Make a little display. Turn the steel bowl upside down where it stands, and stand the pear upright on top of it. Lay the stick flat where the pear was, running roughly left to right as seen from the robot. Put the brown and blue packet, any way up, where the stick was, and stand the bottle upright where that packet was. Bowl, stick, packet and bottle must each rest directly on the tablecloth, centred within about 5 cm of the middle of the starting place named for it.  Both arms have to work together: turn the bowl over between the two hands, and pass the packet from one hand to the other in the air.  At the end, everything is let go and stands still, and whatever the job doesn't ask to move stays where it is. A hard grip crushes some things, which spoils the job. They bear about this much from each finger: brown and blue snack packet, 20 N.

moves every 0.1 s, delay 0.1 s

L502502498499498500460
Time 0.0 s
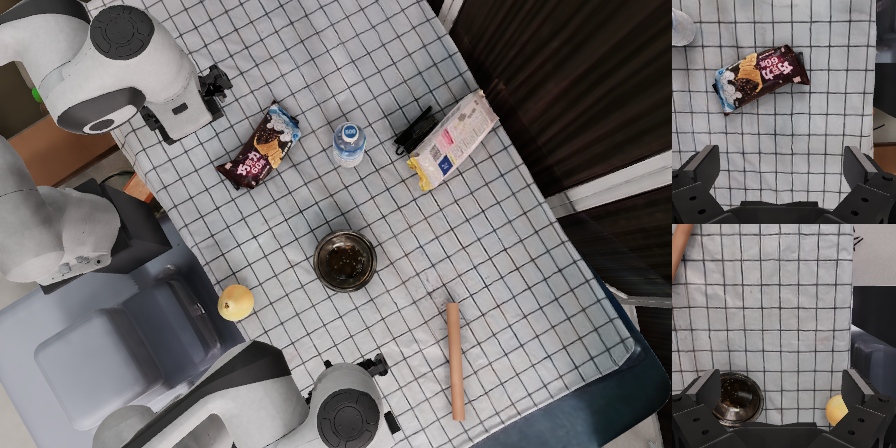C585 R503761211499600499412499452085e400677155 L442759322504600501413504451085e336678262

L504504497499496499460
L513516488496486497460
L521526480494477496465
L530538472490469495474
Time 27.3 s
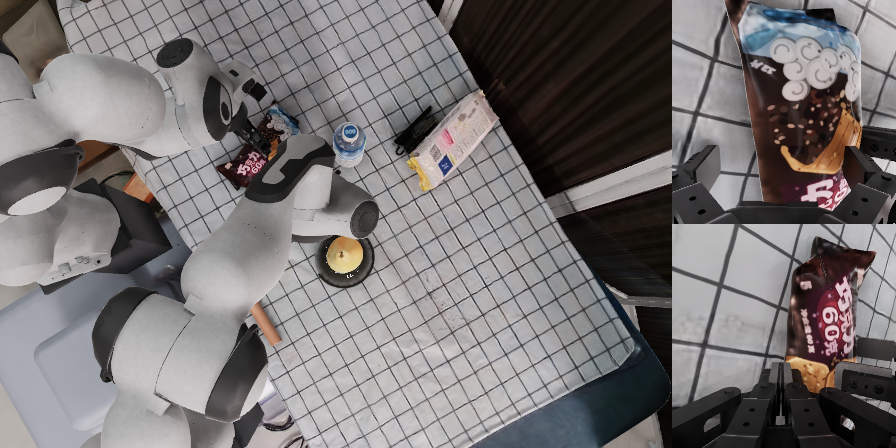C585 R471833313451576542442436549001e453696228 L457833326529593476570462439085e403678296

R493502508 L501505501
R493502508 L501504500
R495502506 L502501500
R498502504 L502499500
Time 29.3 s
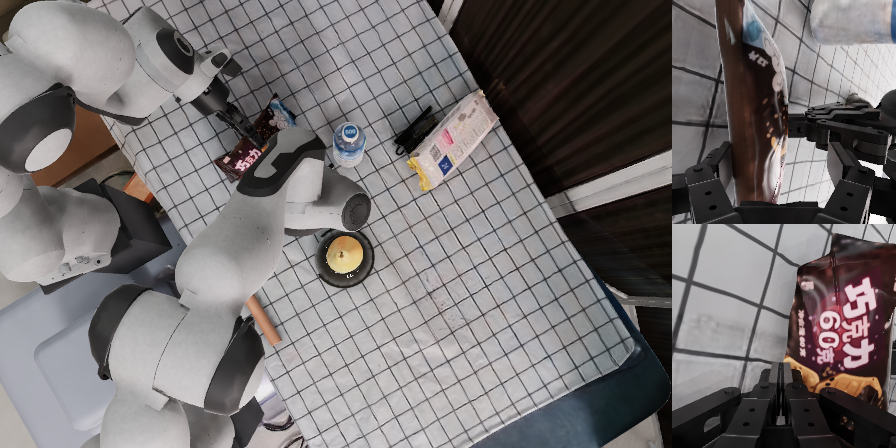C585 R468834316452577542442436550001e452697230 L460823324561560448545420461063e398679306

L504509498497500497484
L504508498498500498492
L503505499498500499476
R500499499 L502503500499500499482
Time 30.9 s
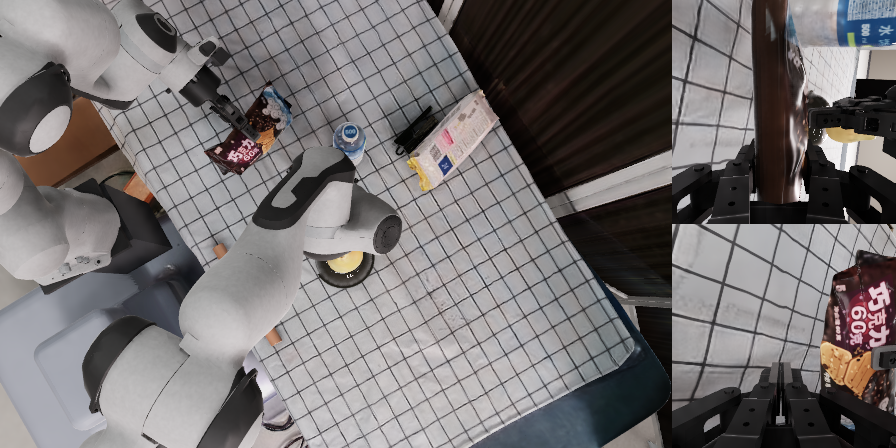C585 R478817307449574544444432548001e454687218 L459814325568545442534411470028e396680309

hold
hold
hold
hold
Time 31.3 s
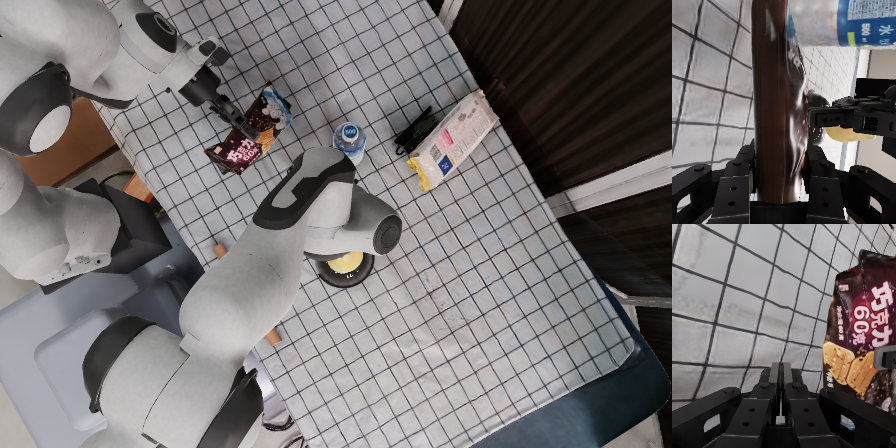C585 R479817307449574544444433548001e454687218 L459814325568545442534411470028e395679309

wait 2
R500498500 L500498500
R500496500 L500496500
R500488500501500501540 L500489500
R500482500501500501540 L499483500
R500480498501500501540 L500481499
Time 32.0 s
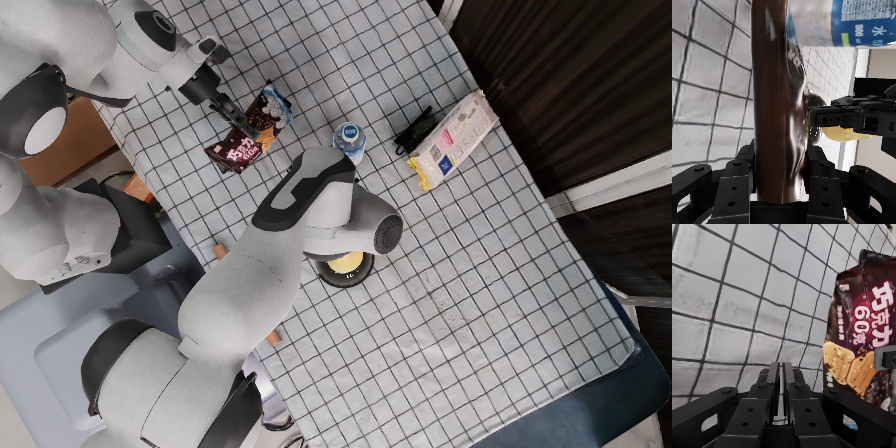C585 R479815307449573545444432548009e453686217 L459811326567545441534411471028e394678308

R501483497501500501540 L500483498500500499500
R502485495504502504536 L504486495498502498500
R506485494507503506527 L507486493496503497500
R509481492510505508518 L511483491494505496500
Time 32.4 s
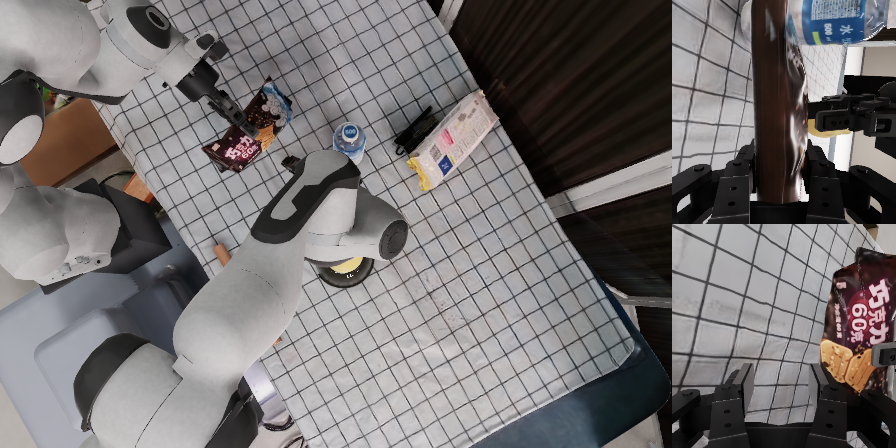C585 R479808307448571547446430547040e453684213 L459805325568543440532410471028e389676305

R510478492512505509509 L513482490494505495500
R510476492513505510500 L514480490493506494500
R510476491513506511500 L514480491493505494500
R510477491513506510500 L514479490493506494500
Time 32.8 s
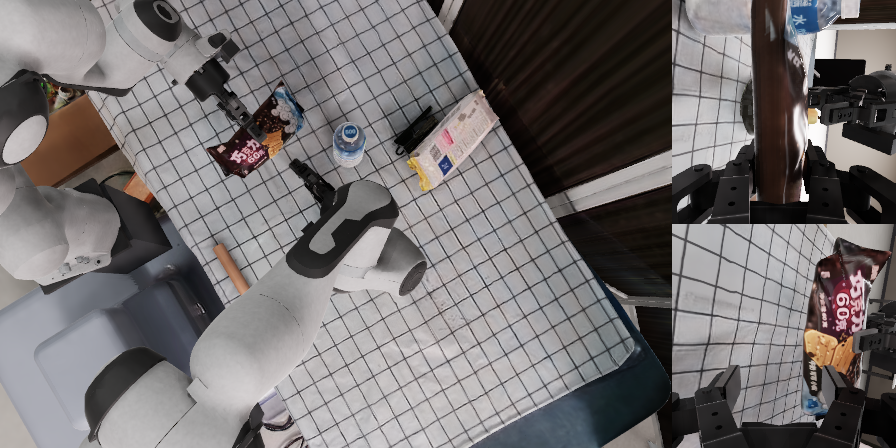C585 R484800304444556561459417538058e456682208 L464797320566532432523405477028e390676305

R510476492513505510500 L514480490494506495500
R510476492512505510500 L514479490493505495500
R511476492513505510500 L514479491493505494500
R511477491513505510500 L514479491493505493500
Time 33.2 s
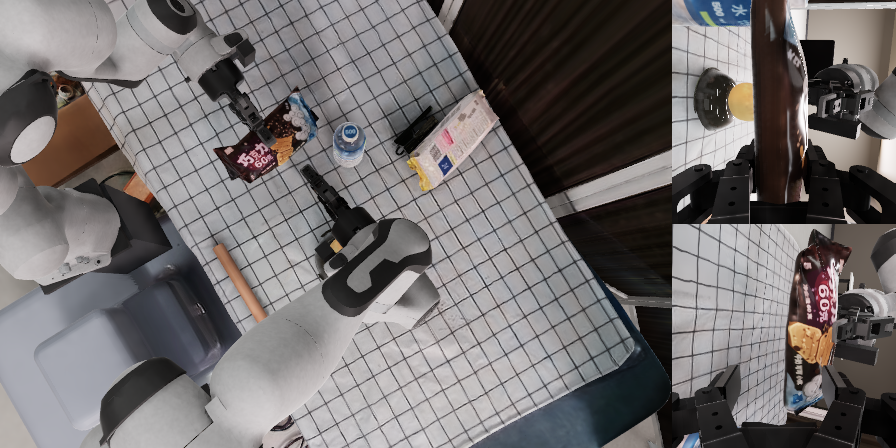C585 R489788299442532575478405523058e460681204 L471786315561518423513402487028e393677306

R511476491513505511500 L514480491493505494500
R511478492512504510500 L514481492493504494500
R510480493511504509500 L513482492494504495500
R507485496508503506500 L510487495496503496500
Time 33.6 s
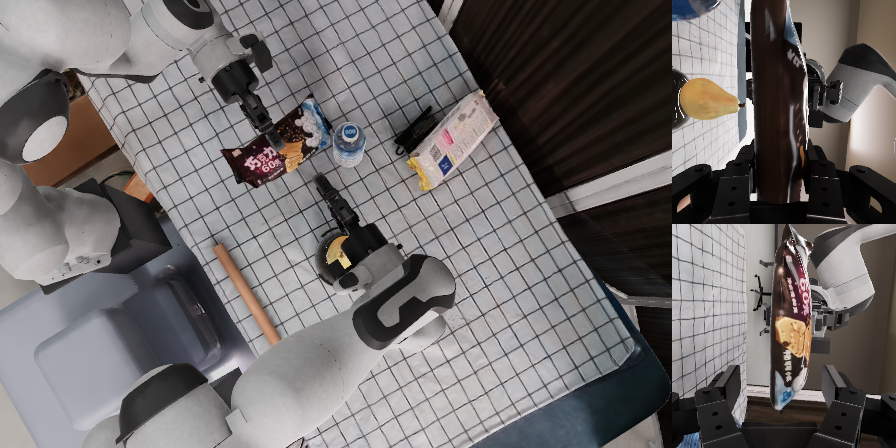C585 R494779296444510582494400507058e463682201 L476778311556505417504400496028e396679308

R505489497506503504500 L507490496497502497500
R499494504503501502500 L504495499
R496497509 L502499500
R489500521 L502500501
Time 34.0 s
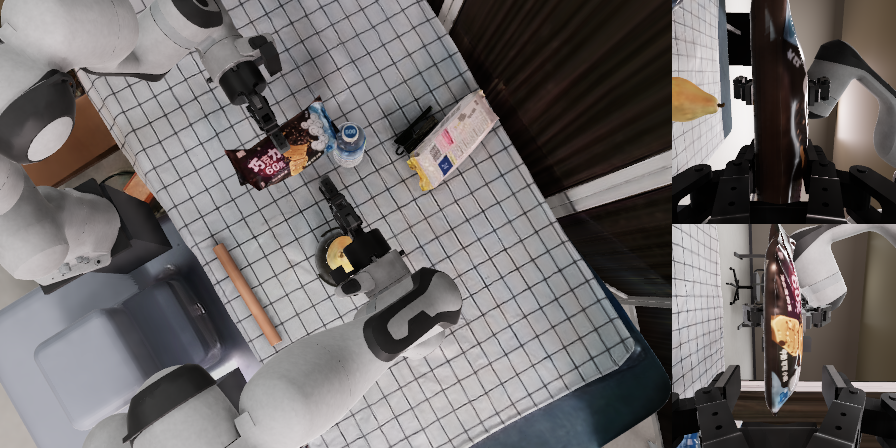C585 R494775295446501584499400501058e464682201 L478774309553500415500400500028e397680308

R485501529
R480501534
R481500533
R485499529
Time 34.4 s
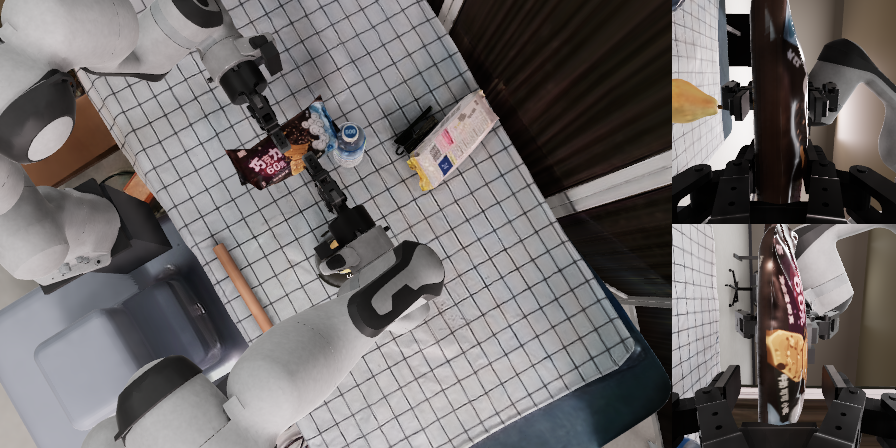C585 R487775307446501584499400501058e462683204 L479774310554500416500400500028e397680308

R487500526
R493500516501501501470
R497500509501501501470
R501500502501501500473
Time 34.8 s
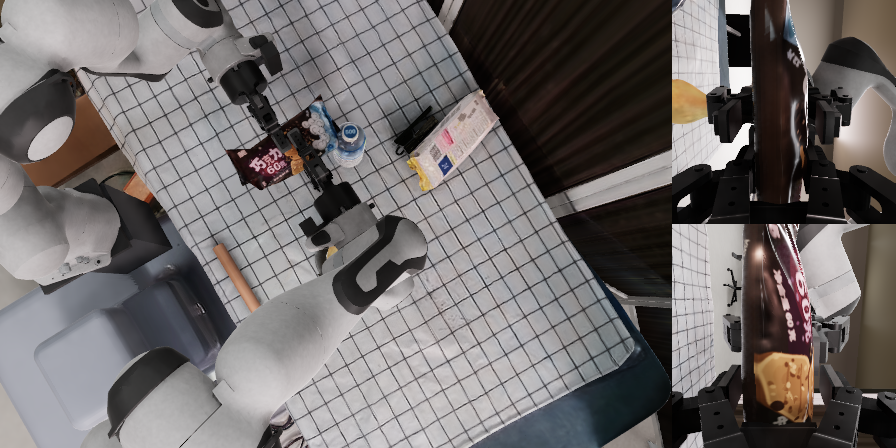C585 R482775315446501584500400501050e461683207 L479774310554500416500400500028e397680308

R501499501501500500482
R501500500500500500492
hold
hold
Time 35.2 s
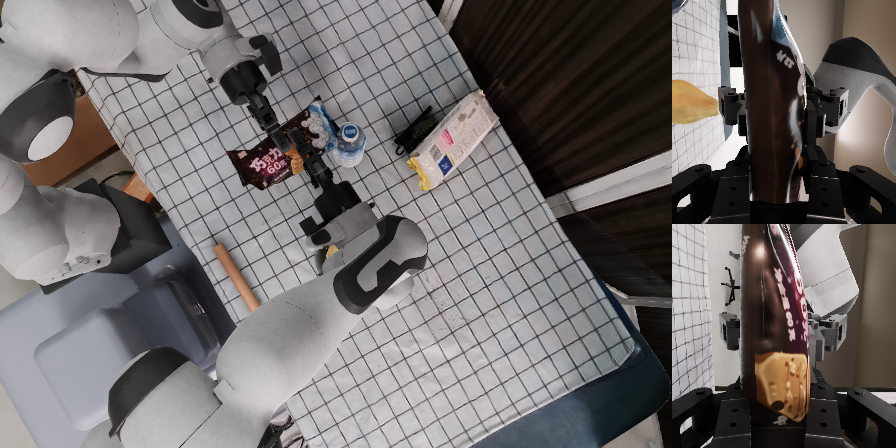C585 R482775316446500584500400500028e461683207 L479774310554500416500400500028e397680308

hold
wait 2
L500499500500500500532
L499499500500500500532
L495500507500500500530
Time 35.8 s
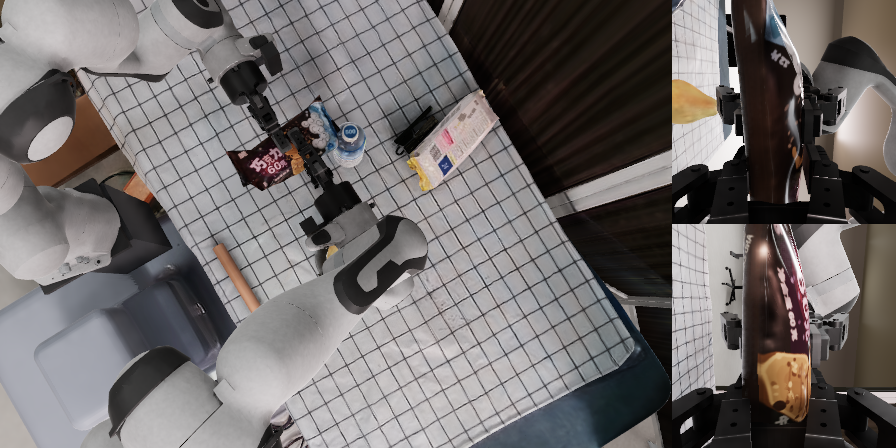C585 R482775315446501584500400500028e461684207 L479774309554500416500400500035e397680309

L492502514500500500521
R498497501 L479502532500500501513
R499497501 L471502546500501501505
R502499498 L473501543502501500500
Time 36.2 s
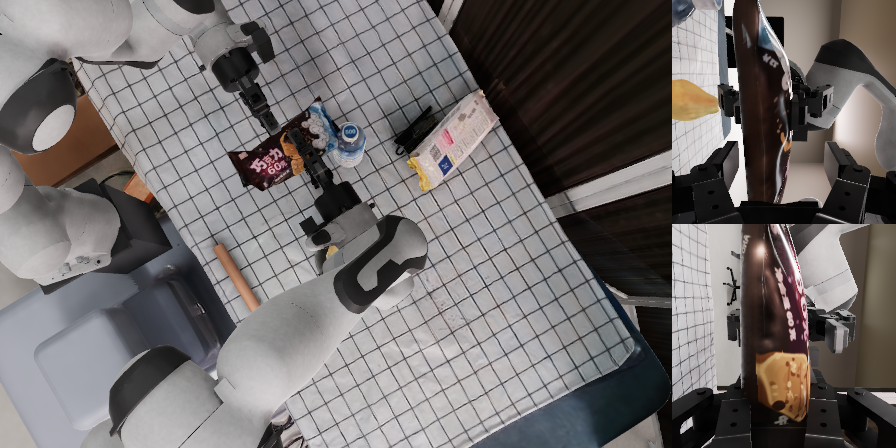C585 R482775316446501584499400500028e461684207 L473773318554499416500400500060e397681311

R505499495499501500500 L483502529
R516502481497502499500 L502503506509501501500
R526504468495502498500 L510503498515501501500
R539505454493502497500 L517500494523502501500
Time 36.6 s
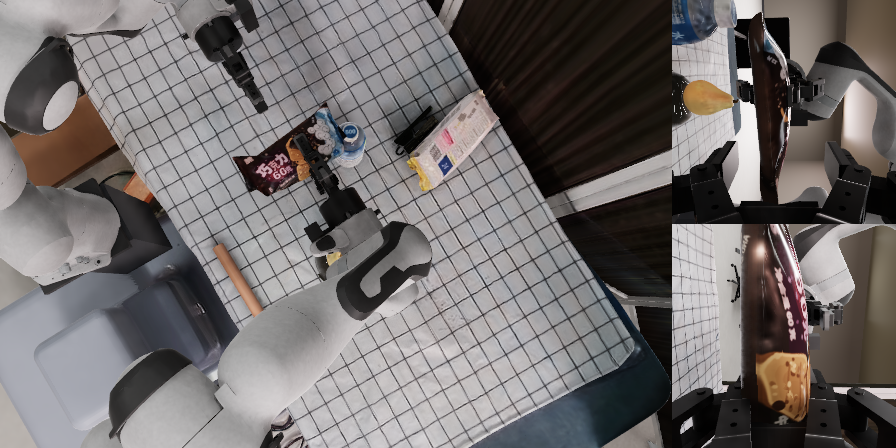C585 R487776311448504585498400503028e462683205 L468773329554506416499400492060e395681314

R543506449493502497500 L520500493525502500500
R544507447492503497500 L522503494527503501500
R543507446492503498500 L521503493527505501500
R543507447492503497500 L521502494527506502500
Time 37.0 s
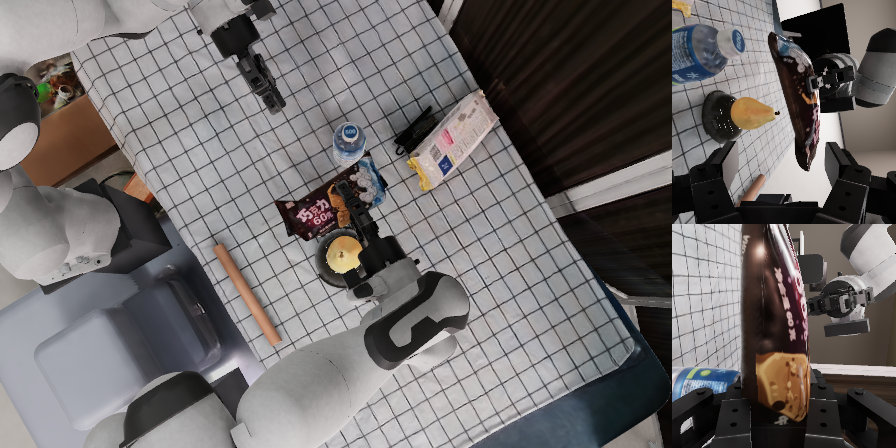C585 R506779289453516587494401515028e464681198 L477771327550536421497410457060e388675302

R544506448492503497500 L520501495527507502500
R544507448492503497500 L520502496527508502500
R544508448492503497500 L521501497526509503500
R545509448492503497500 L521503497525510504500
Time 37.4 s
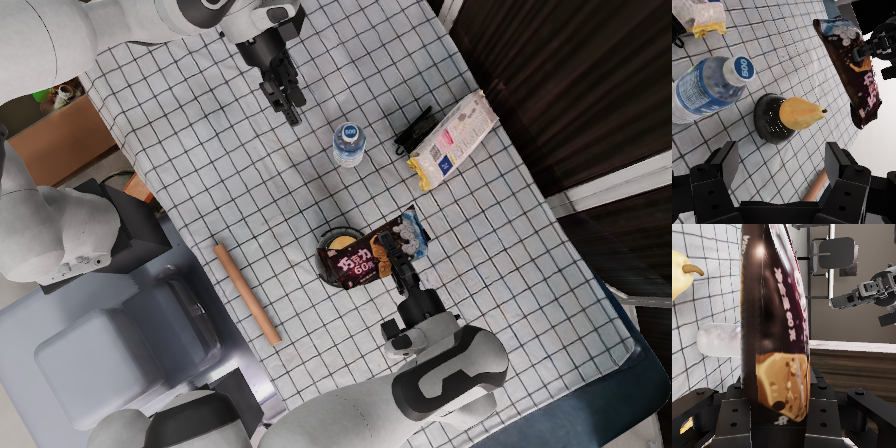C585 R525782267459529587490404527028e468681192 L486771324541565436491433426060e383672294

R545510449492503497500 L521503498525511505500
R542515453491503497500 L521503497524512505500
R539522456491503497500 L521502497524512506500
R534532462491504497500 L521503498523513507500
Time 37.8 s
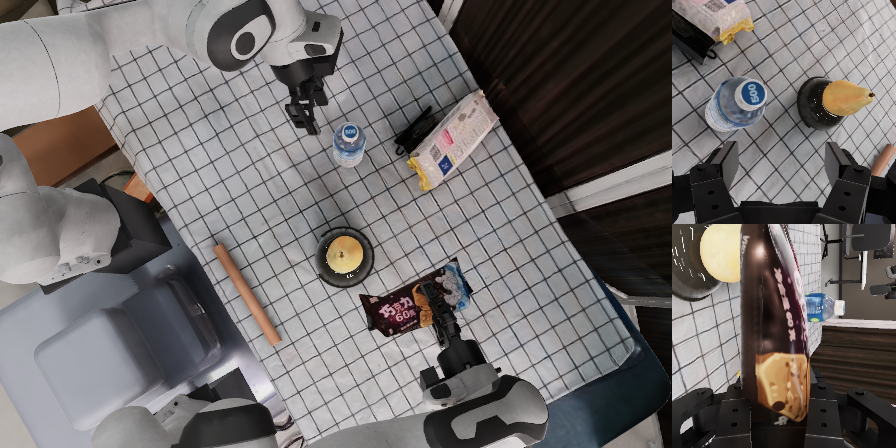C585 R542787247465540585488408538028e473683189 L493771323528585454481458411060e383671290

R533538465490505496500 L523504499523513507500
R531541466490505496500 L523503499522513508500
R531539466490504496500 L523502499522514509500
R531538466491504496500 L519501499517512509500
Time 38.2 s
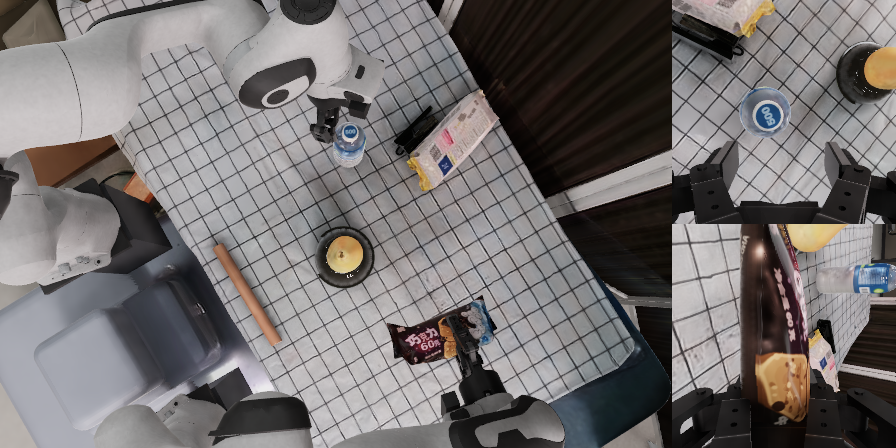C585 R556802232474554580486416552028e482690190 L501772322512597481466486407060e389672289

R531538466491505496500 L516501499513509507500
R524531475493504496500 L508502501507505504500
R518524482495503497500 L505501500503502502500
R509518493498501499500 L502500500
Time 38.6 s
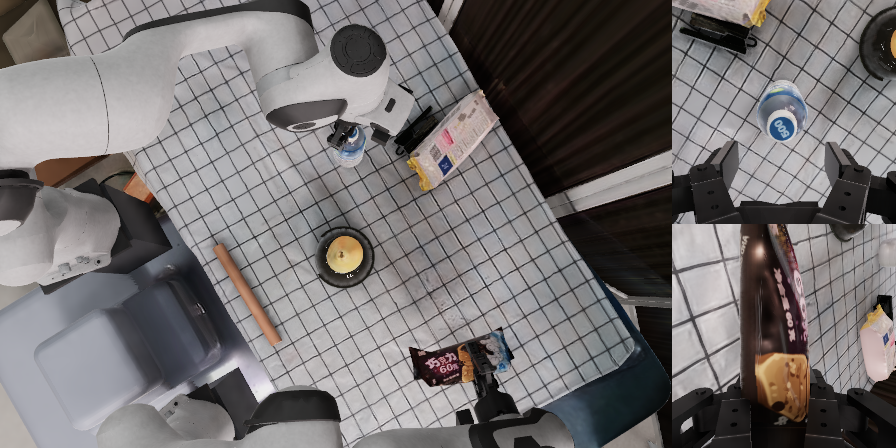C585 R569818217483566573485425564028e491698191 L507772321500600499454499411060e397675289

R505516497 L503501501
R502516501 L502502500
R502515501 L502502500
R502512501
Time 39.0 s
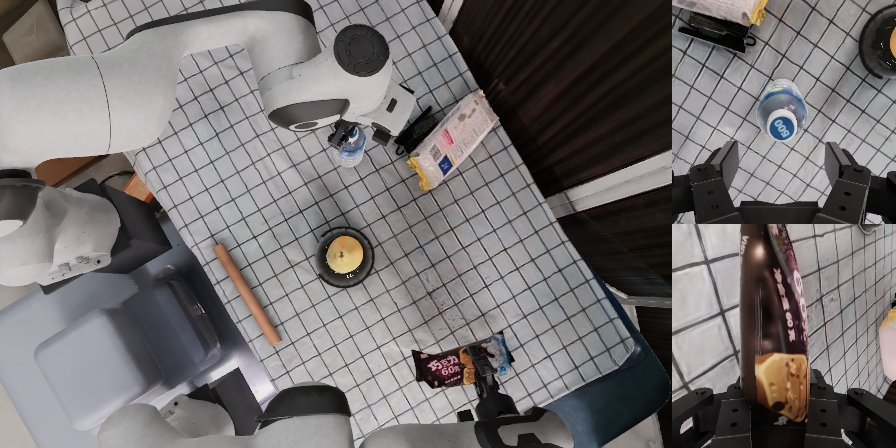C585 R570825215483567572485426565028e494702191 L507772321499600499454499411060e397675289

R501509501
R501504501
hold
hold
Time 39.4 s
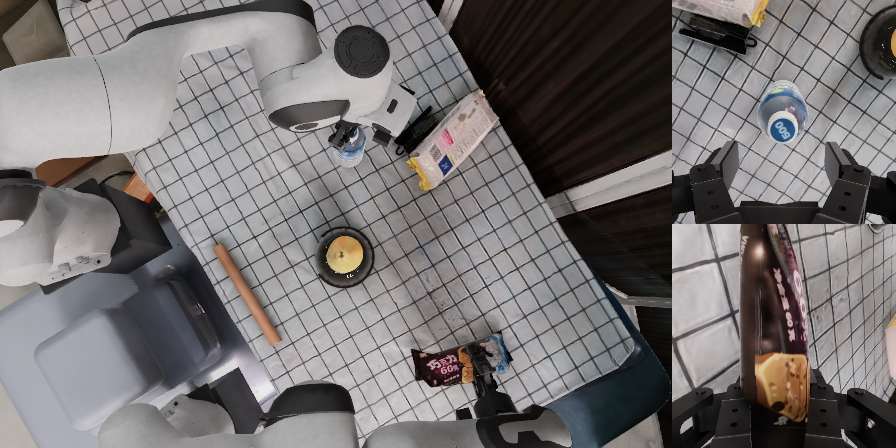C585 R570828215483567573485426565028e495704191 L508772321499600499453499411060e397675289

hold
hold
hold
hold
R500501499498501499507 L500502500
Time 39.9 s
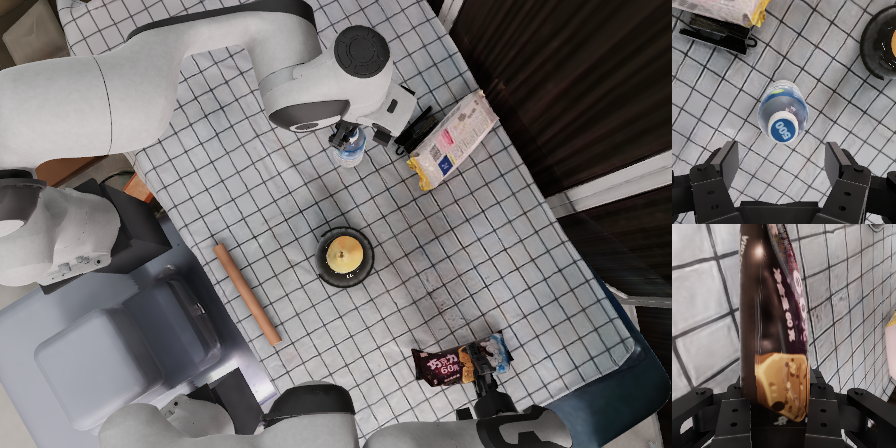C585 R570828215484567573485425565028e495704191 L508772321499600499453499411060e397675289

R501501498497501499507 L500504500
R499501498496500499516 L499514500
R500501497496500500511 L498522501
R500502493493500499519 L498530501
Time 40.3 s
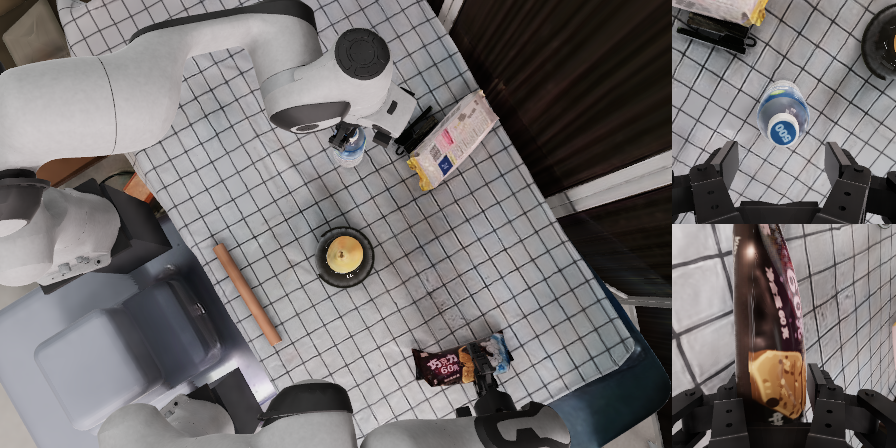C585 R571828215485569570485428568042e494704192 L508776321499600499454499411060e398676290

R500502491492500499511 L499532501
R500501489491500498518 L499527500501500499460
R501502488491500498509 L499521500501500499460
R502502485492500499508 L499510500500500499460
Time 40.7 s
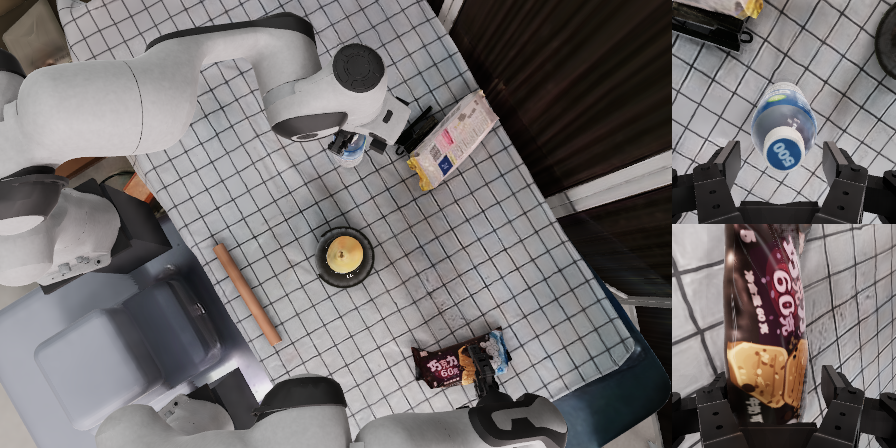C585 R572829211487577563483436575061e493702194 L507788321500600500453500412053e402677291

R501501486494500500500 L499504500500500500460
R502500486495500499500 L499500500500500500460
R502500485495500499500 L499500500500500500469
R501493486496500500500 L499498500500500500472
